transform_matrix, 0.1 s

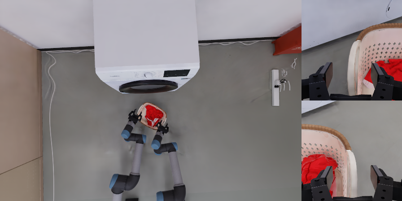R 893 -137 176, 60 -37 -71, -53 -85 0, 51. L 1024 123 177, 71 -40 -58, -49 -87 0, 51. Camera 1030 -2 1649, 7 -1 -100, -5 -100 0
right matrix: 0.604 -0.527 0.598 0.893 -0.371 -0.850 -0.374 -0.137 0.706 0.004 -0.709 0.176; gripper: 0.051
left matrix: 0.506 -0.485 0.713 1.024 -0.278 -0.874 -0.398 0.123 0.817 0.003 -0.577 0.177; gripper: 0.051

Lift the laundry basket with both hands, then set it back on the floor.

right matrix: 0.605 -0.527 0.597 0.893 -0.371 -0.850 -0.374 -0.138 0.705 0.005 -0.710 0.175
left matrix: 0.506 -0.486 0.712 1.023 -0.279 -0.874 -0.398 0.123 0.816 0.003 -0.578 0.175
